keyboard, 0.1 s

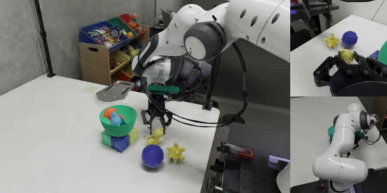R 50 581 733, 0 52 -86, -99 -15 -9, 51. Camera 644, 0 49 87, 100 0 0

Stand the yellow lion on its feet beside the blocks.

> x39
